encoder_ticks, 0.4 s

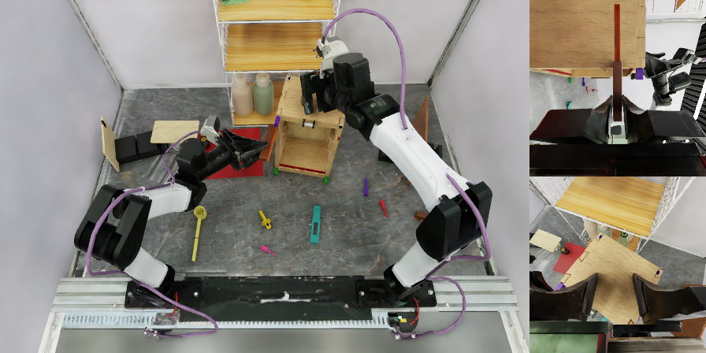R joints 25 93 91 -26 4 1, 434 -101 289, 82 34 -45, 38 -92 0, 70. L joints -23 88 34 52 31 -88, 330 38 212, 59 -81 -1, 0 -1 100, 17. Camera -189 12 955, 50 2 -87, 0 -100 -3
2332,3111,3084,1755,2093,2056,70,1785,3049,2435,2642,2404,1050,17

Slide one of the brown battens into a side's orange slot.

2332,3119,3081,1743,2078,2047,70,1793,3084,2469,2642,2405,1050,0
